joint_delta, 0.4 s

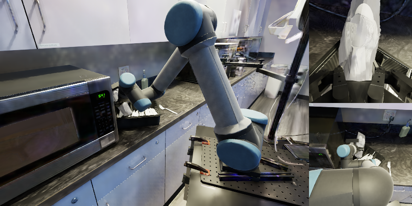R joints -200 -60 113 -183 -111 2, 651 -184 102, 44 -54 -72, -56 -79 25, 44. Camera 192 589 493, 28 -87 -41, -95 -30 -2

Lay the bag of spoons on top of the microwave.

R500469493533500500460
